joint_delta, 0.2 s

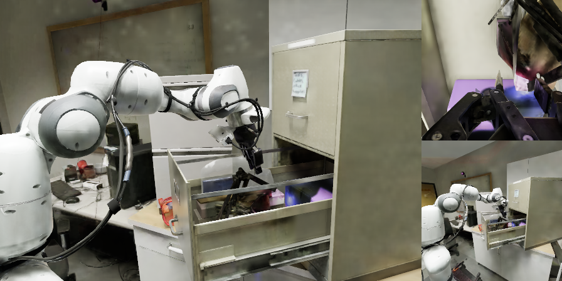R joints -5 6 -10 -95 -5 117 28, 637 -194 367, 23 -16 -96, 66 75 3, 42. Camera -173 -556 680, 81 54 -23, 54 -84 -5

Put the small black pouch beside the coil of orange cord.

R485512496440539585470501
